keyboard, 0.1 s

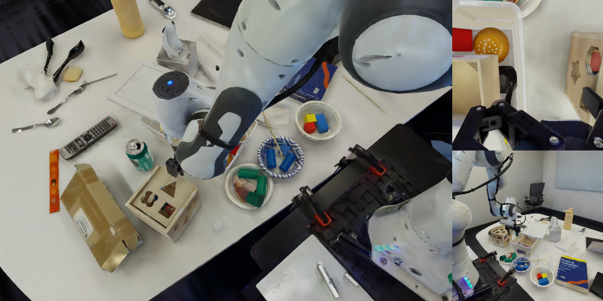R -102 775 355, 0 100 0, -53 0 -84, 88. Camera 896, 0 89 45, 100 0 0

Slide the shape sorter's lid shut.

-
